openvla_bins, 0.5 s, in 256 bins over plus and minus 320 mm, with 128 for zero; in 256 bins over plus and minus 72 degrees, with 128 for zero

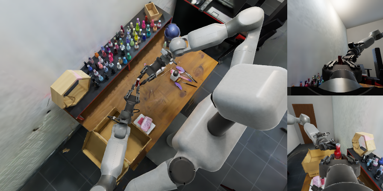R -34 -67 1013, -73 67 14, -63 -73 25, 28. L -34 -75 978, 30 -95 6, 96 30 -1, 16. Camera 1330, 0 -29 -96

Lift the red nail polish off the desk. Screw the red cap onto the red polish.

128 128 128 129 127 125 39 127 128 128 128 130 132 0
